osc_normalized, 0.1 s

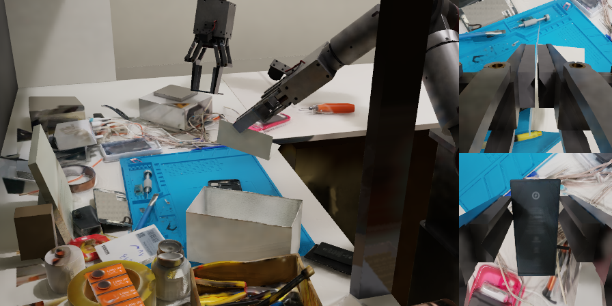R 457 -359 132, 22 26 -94, 78 -62 1, 38. L 458 -10 180, 57 -49 -66, -56 -82 13, 2. Camera 717 917 561, -22 -88 -42, -97 24 0

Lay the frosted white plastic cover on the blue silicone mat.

[0.000, 0.000, 0.000, 0.000, 0.000, 0.000, 0.22, -0.003, 0.002, -0.009, 0.001, 0.007, 0.006, 0.97]
